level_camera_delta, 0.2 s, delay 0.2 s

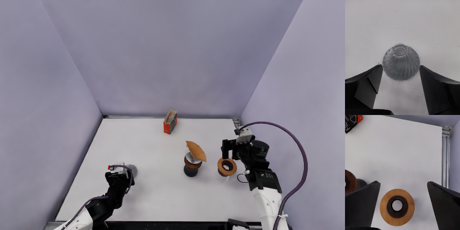R 297 609 370, -8 42 90, 99 -9 13, 84. L -263 771 296, -15 35 93, 99 0 16, 66. Camera 876, 0 72 69, 100 0 0

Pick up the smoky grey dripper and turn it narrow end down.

R500500500 L496513533499500500499
